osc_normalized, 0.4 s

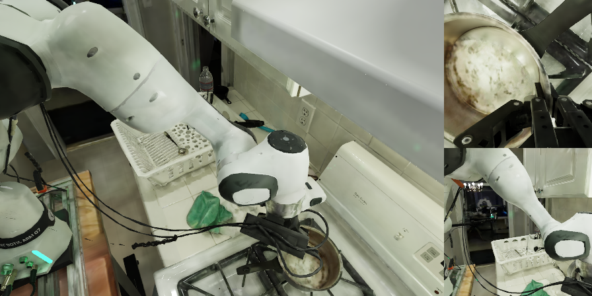R 567 -328 75, 6 -12 -99, -54 83 -13, 6. Camera 291 -523 712, 34 64 -69, 88 -47 0

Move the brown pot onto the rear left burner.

[0.000, 0.000, -0.070, -0.006, 0.003, 0.007, 1.00]
